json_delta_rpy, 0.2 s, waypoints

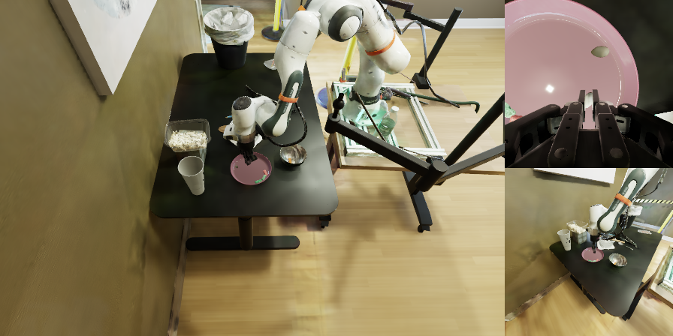R 523 277 17, -6 0 -100, 59 -80 -4, 11. Camera 464 1075 1037, 3 -60 -80, -100 -5 0

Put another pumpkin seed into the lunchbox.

{"arm": {"position": {"x": -2.1, "y": -2.2, "z": 25.9}, "rotation": {"roll": -0.2, "pitch": 0.3, "yaw": 0.0}, "grip": 0.00}}
